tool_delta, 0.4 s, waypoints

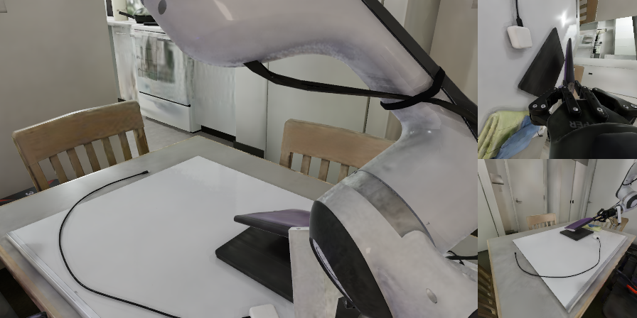R 146 375 489, -9 45 89, -5 -89 44, 25. Camera 535, 0 42 91, 100 0 0

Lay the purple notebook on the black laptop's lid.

R497433527496502500475
